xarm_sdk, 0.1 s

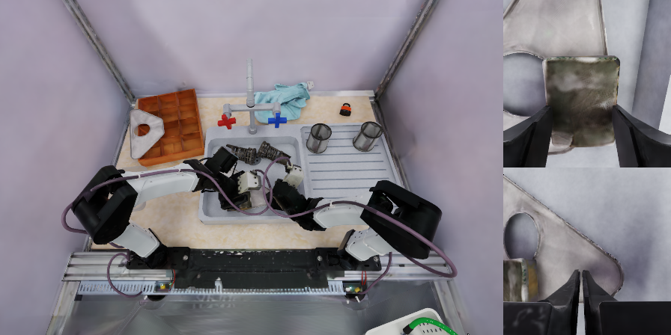R 218 -61 31, 73 34 -60, 0 -87 -49, 5. L 196 53 42, 0 -55 -84, -99 -10 6, 56. Camera -128 -28 855, 49 3 -87, 1 -100 -3
right.set_servo_cartesian([217.9, -61.2, 31.0, -140.4, -39.3, -27.4])
right.set_gripper_position(49)
left.set_servo_cartesian([196.4, 53.3, 42.2, 175.8, -33.1, -82.2])
left.set_gripper_position(547)

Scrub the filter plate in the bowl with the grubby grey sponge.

right.set_servo_cartesian([203.7, -79.2, 11.7, -144.9, -38.7, -24.1])
right.set_gripper_position(61)
left.set_servo_cartesian([211.6, 49.6, 60.7, 179.3, -34.4, -85.7])
left.set_gripper_position(446)
